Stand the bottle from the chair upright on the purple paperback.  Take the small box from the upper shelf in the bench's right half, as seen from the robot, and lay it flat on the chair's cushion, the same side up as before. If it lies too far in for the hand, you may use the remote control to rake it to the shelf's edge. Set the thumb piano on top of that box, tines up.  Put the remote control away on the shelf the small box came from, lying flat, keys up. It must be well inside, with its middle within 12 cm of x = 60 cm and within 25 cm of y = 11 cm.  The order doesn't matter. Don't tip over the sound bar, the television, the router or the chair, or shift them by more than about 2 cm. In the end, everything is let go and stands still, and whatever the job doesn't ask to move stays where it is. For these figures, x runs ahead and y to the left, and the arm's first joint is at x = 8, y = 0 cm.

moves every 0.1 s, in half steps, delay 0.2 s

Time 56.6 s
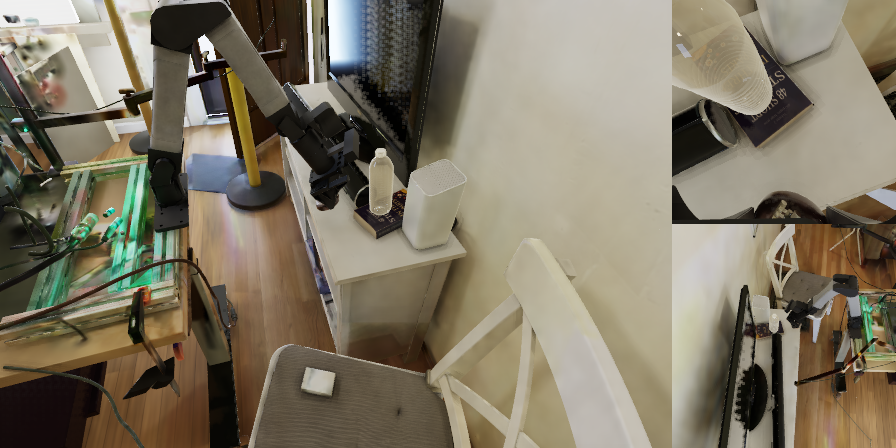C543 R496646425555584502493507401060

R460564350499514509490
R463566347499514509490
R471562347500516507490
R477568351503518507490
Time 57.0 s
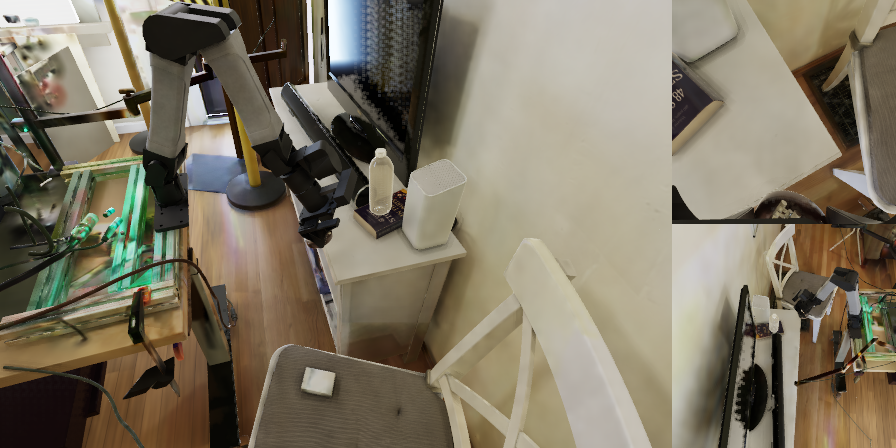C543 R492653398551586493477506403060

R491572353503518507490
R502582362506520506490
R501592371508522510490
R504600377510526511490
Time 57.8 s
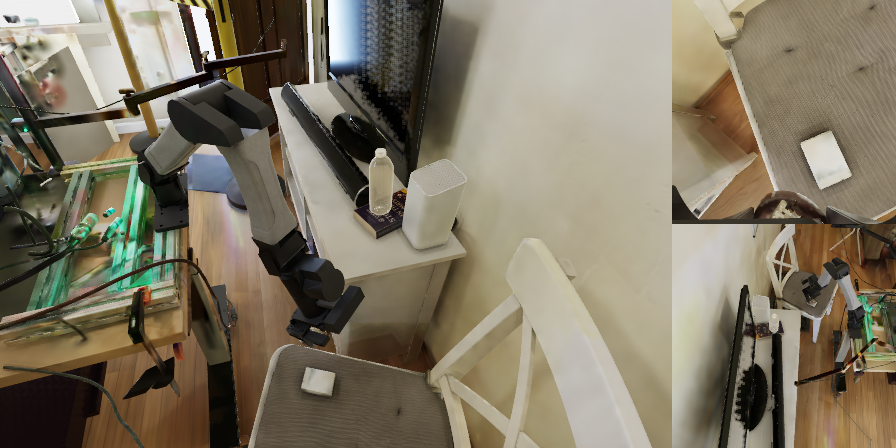C543 R492679347539590479445505417060

R484596462511514512490
R479574492510508511490
R482560505507504507490
R480542513506504506490
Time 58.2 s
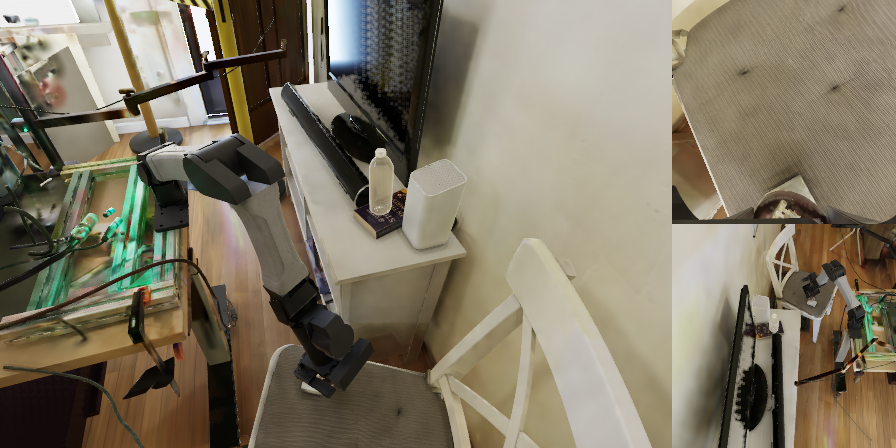C543 R496692332537590476438505422060

R482534510506504506490
R481526512506504506490
R479524515507504507490
R474524519507504507490
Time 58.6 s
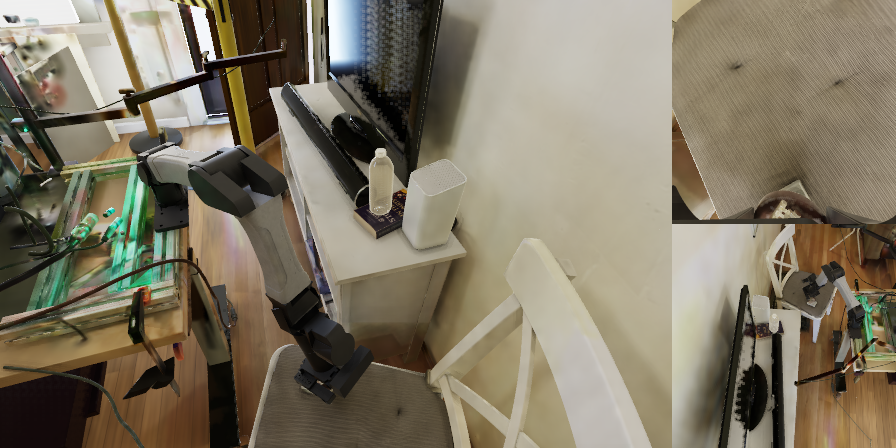C543 R496696332536590477438505422060

R474524519507504507490
R474524519507504507490
R474524519507504507490
R474524519507502507490
R475524517507502507490
R476522516507502507490
R480516513506502506490
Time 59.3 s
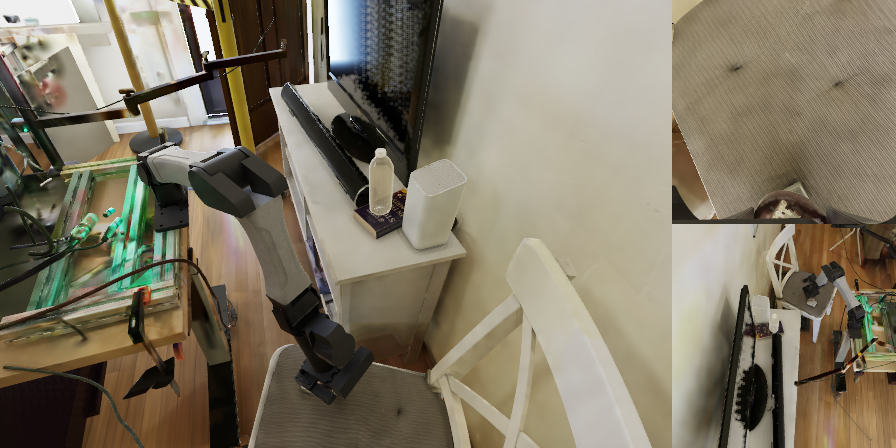C543 R496697332536590477437505422060

R486506508
R491502506
R492502505
R495502504
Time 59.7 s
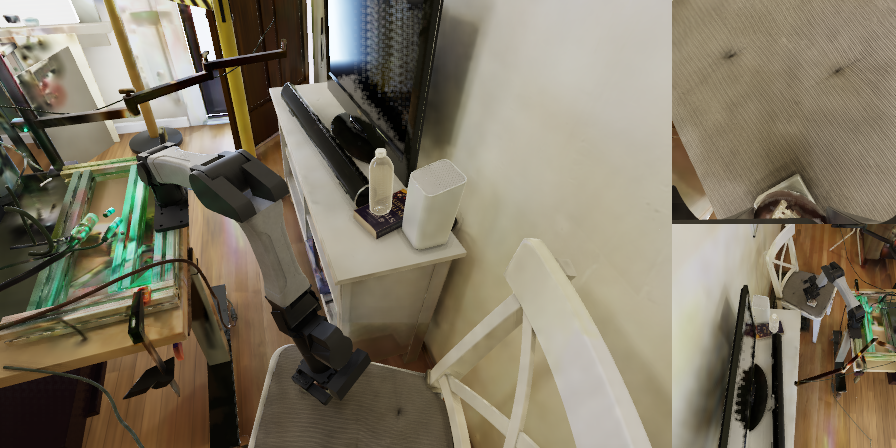C543 R494699333534591478436506423060

R496500502
hold
hold
hold
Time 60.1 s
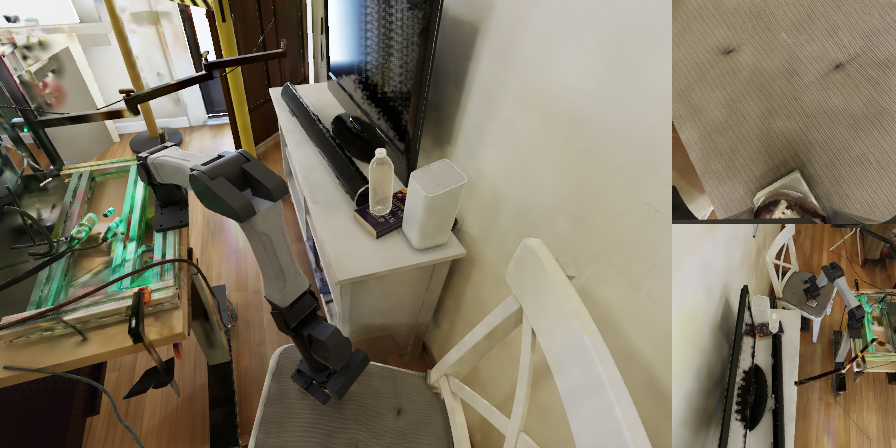C543 R493699334533592479436506423060

hold
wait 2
R503498499500500500516
R503498499500500500516
R503498499500500500516
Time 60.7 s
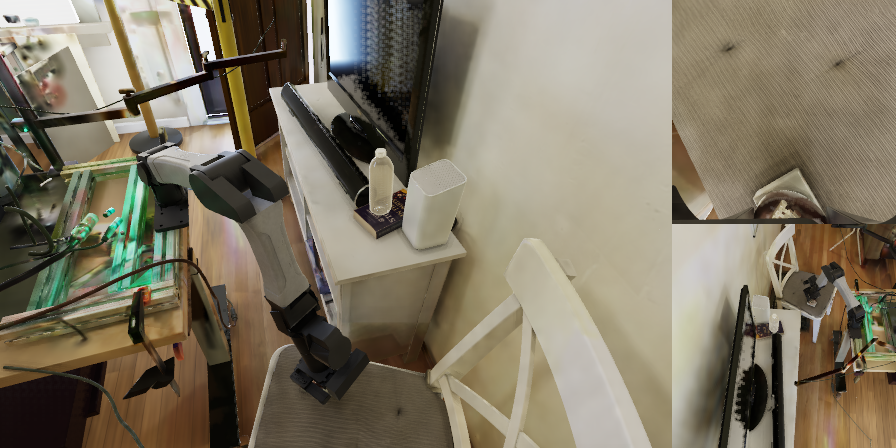C543 R493699334533592479436506423060

R504498498
R505498496
R505498496
R505498496
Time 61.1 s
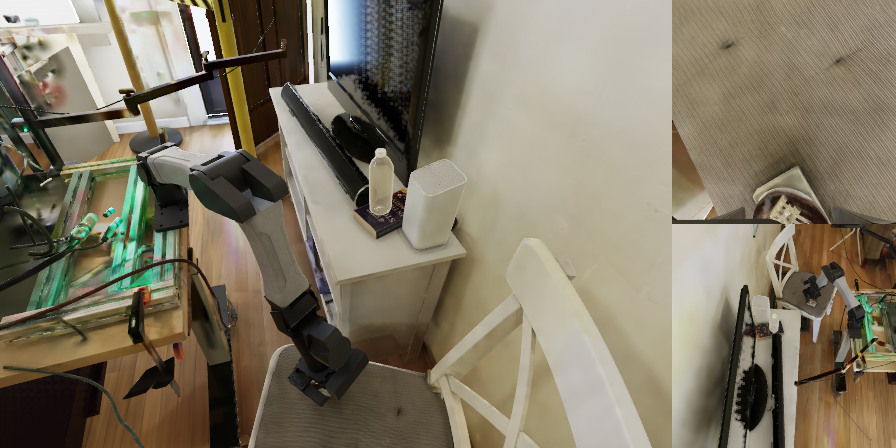C543 R492699334532592480436506423075

R512476489496500495500
R518454483493498493500
R510434488493498493500
R506412490492498490500
R498382492489498488500
R487364494487500487500
R489384495487498487500
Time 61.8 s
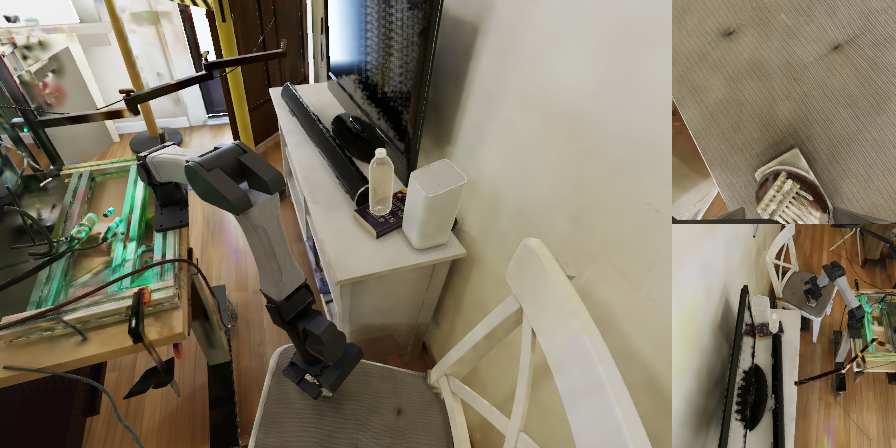C543 R489695337531593481436506424075

R495412492489498488500
R503458492491498492500
R497488501497496498500
R503494495495496497500
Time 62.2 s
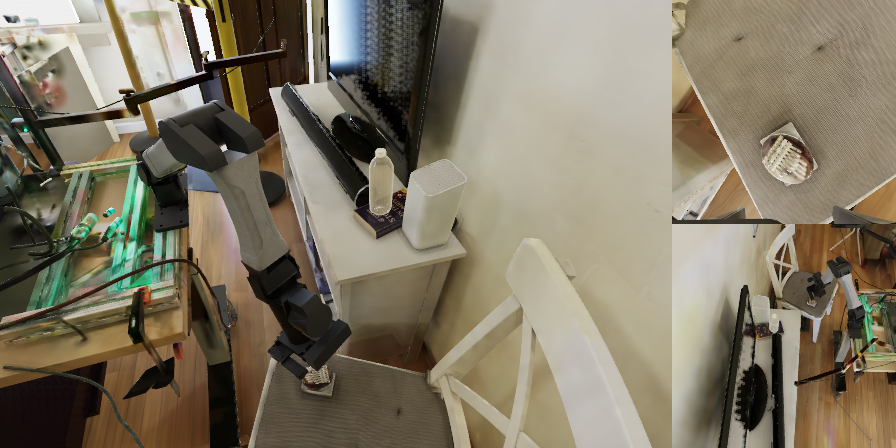C543 R483681340531593480435506424075

R510490492496496495500
R508490491494496494500
R508490491494496494500
R509490489493496496500
R513488487493496496500
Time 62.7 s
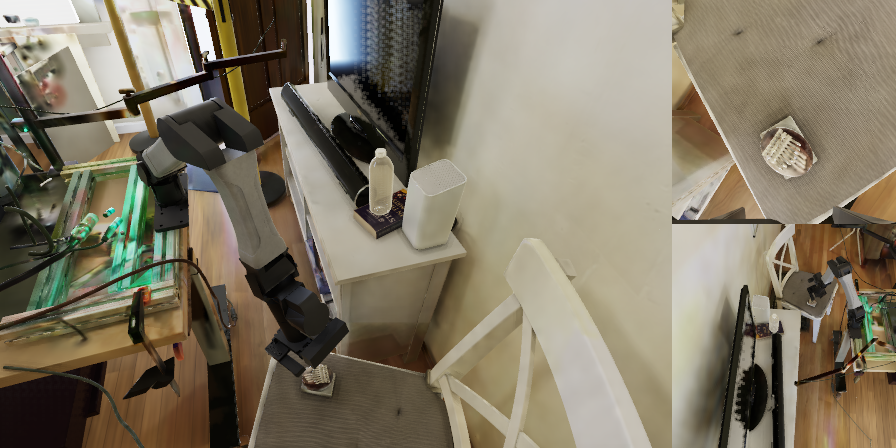C543 R482682341530593481435506425075

R516488486494496494500
R515488488494498494500
R512488489496498495500
R510490492
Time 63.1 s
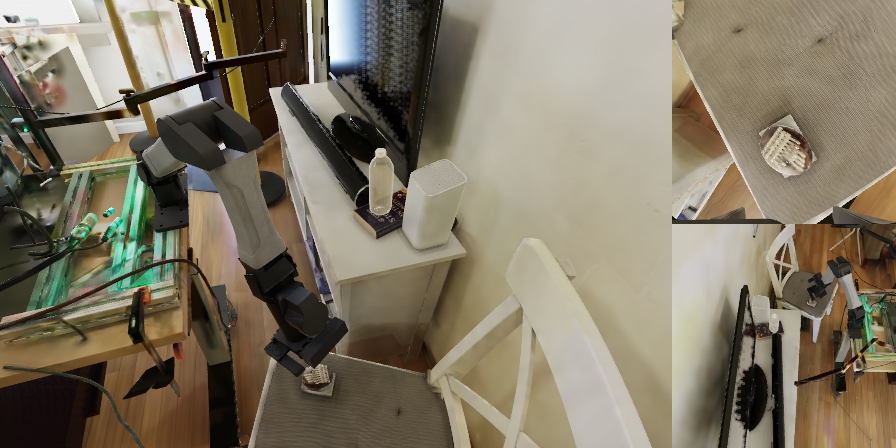C543 R482682341531593480436505424075

R508490495
R507490497
R507490497
R505492496
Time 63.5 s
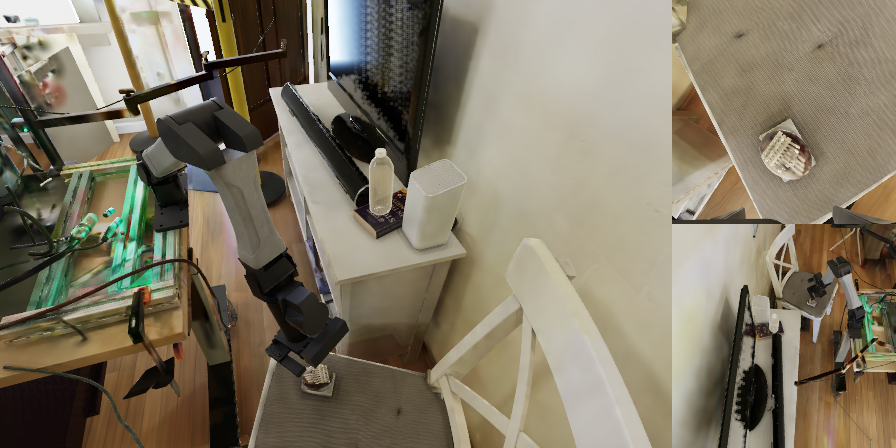C543 R482681340532593479436505423075

R503496499
hold
hold
hold
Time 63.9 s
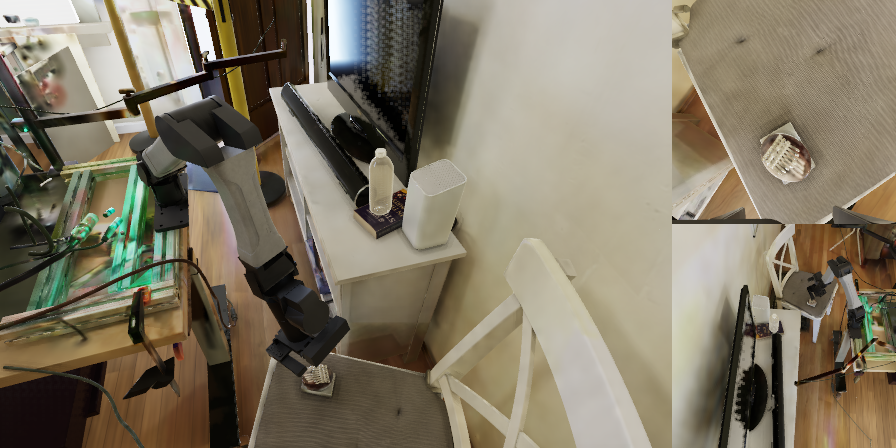C543 R483680339533592479436505423075

hold
hold
hold
hold
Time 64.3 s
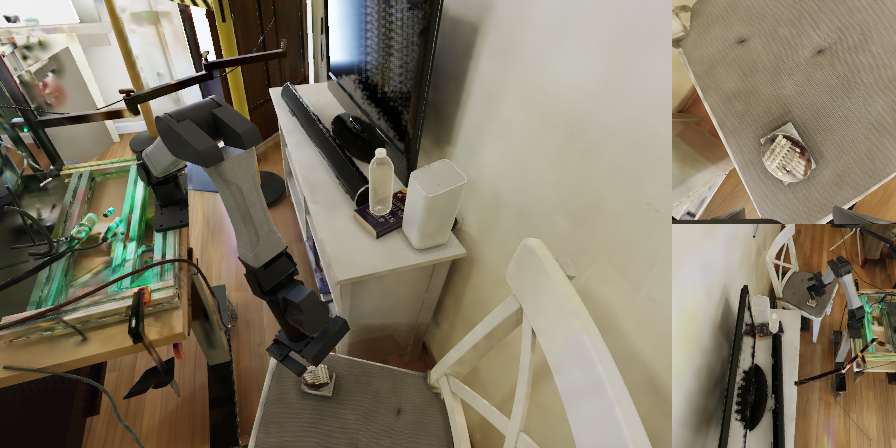C543 R483680340533592479436505423075

hold
hold
hold
hold
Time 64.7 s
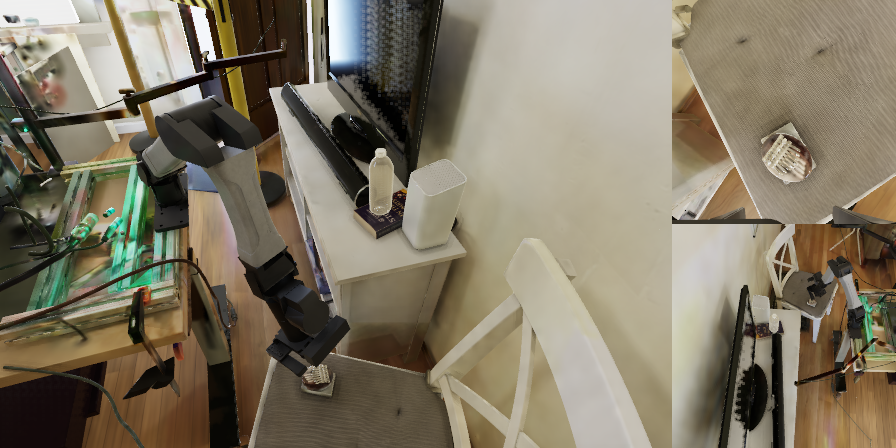C543 R483680340533592479436505423075

hold
hold
hold
hold
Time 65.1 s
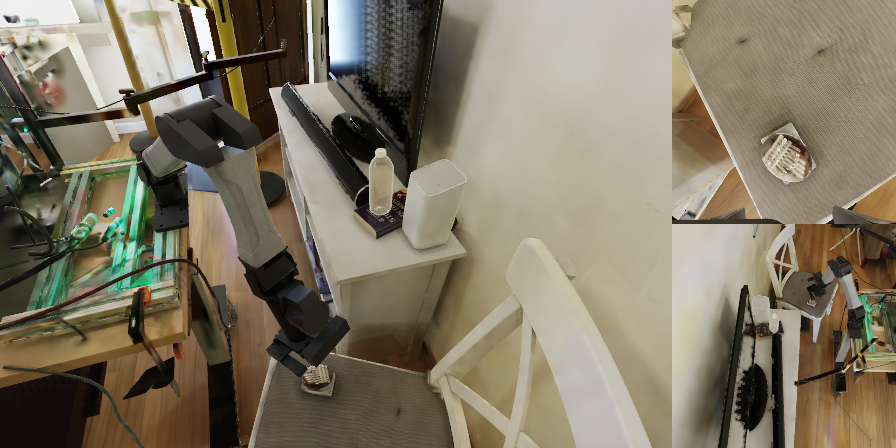C543 R483680340533592479436505423075

done
